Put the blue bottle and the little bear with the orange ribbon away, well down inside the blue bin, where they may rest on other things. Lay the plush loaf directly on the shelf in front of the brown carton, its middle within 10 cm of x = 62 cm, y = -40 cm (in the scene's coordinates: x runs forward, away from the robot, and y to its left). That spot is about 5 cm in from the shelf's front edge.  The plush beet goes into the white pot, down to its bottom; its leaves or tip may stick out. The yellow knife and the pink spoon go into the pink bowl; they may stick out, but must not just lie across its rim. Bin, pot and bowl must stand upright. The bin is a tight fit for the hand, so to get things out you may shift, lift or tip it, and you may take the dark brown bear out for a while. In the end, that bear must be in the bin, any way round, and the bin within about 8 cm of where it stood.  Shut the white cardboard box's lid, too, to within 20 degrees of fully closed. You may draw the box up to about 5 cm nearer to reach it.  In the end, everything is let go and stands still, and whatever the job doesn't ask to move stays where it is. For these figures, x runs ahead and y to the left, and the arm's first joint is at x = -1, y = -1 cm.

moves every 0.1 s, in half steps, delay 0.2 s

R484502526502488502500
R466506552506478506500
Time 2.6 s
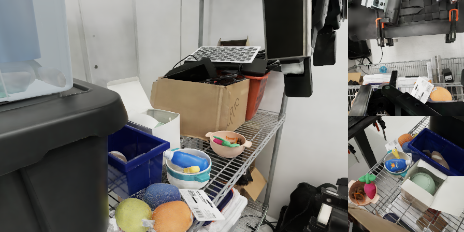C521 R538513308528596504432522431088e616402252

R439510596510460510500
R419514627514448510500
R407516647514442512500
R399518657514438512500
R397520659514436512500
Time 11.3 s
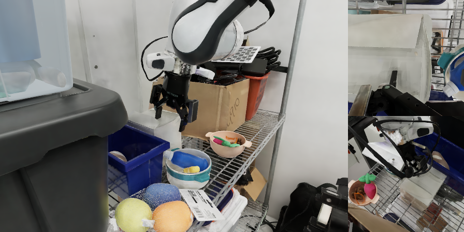C521 R494563395483598512578520441088e585448317

R504496498
hold
hold
R498470502
R498444502
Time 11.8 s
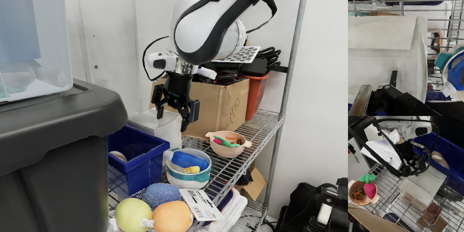C521 R495563394484598512577520440088e586446317

R488418472490500500494
R478404440480500500494
R465408396466502502486
R453418366458502502491
R451432352452502502484
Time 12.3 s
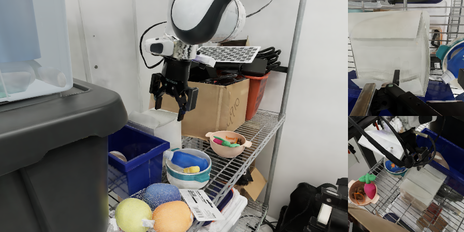C521 R493552392483598509577519439081e587442315

R449440352452502502491
R459452378458502504489
R467460404464502504500
R480474442476500504500
R490484468484500502500
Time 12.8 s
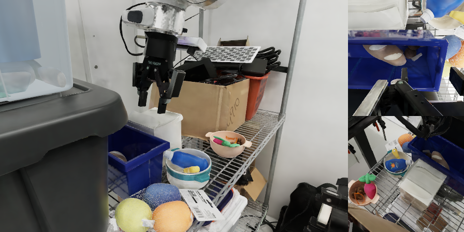C521 R484540367483598486576504435061e588436311

R494490484488500502500
R496490488490500502500
R494490490490500504500
R494490490490500504500
R494492492492498504500
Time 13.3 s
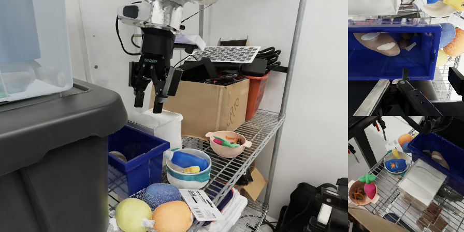C521 R483539363483597481575501434060e588435311

R494494496496498502500
R494496500
R494498502
R494500502
R496502502
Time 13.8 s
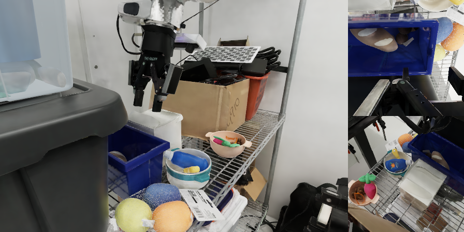C521 R483537361482596478575499434060e588435311

R496504502
R496506502
R496506502
R496504502
R496502500
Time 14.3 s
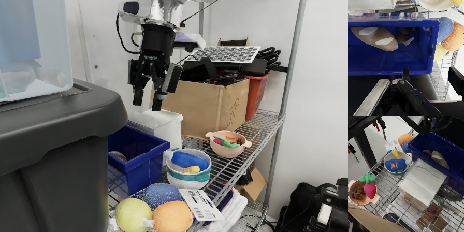C521 R483537362481596478575499434060e588435311

R498500500
hold
hold
hold
hold
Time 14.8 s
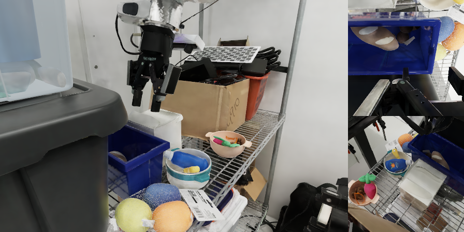C521 R482537361481596477576499434060e588436311

hold
R502526486496500502500
R502552470494500504500
R504584452490502508500
R502606440490502512500
R502604450492502512500
R504592464494502510500
R504570482498502508500
R502556494500502508500
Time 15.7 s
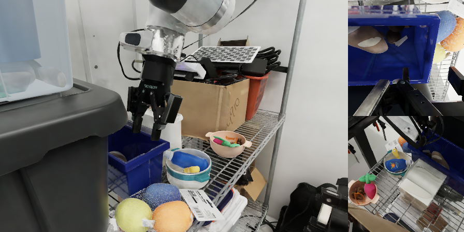C521 R482553353479594472576497435060e587440314

R502550500502502506500
R502550502502502506500
R502536502
R502522502
R500508504
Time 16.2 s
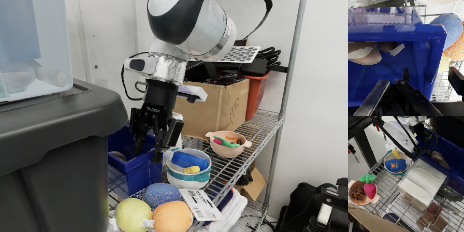C521 R482564351477593470575497434060e587445317

R500502506506500504500
R500500506506500502460
R500500504506500502460
R504500502504500502460
R506500500504500500460
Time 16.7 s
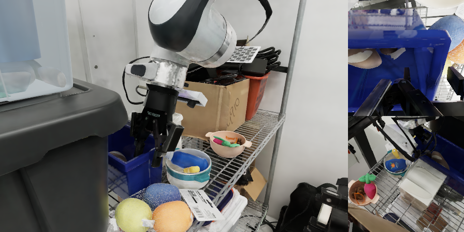C521 R482566352476592470575498434051e586446317

R508500498502500500464
R508498498502500500474
R506496502500500500483
R506496502500500498483
R506496500500500498483
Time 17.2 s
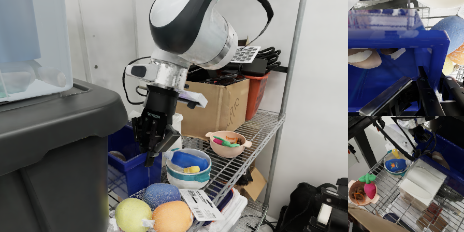C521 R482566352475593472575500434017e586446317

R504496500
R504496500
R502496498
R500496498
R500482496502502504490
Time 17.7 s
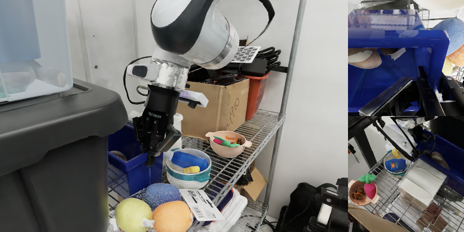C521 R482566352476593472575500434017e587446317

R500468496506500508490
R498456496508502510490
R496446498512500514490
R492456500510500512490
R490468500508500510490
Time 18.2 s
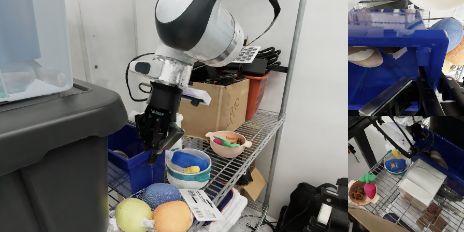C521 R484564352474593473575502434017e589443317

R488478502506500508490
R484486502504500508490
R482486504502500508490
R480486506502500508490
R482486506502500508490
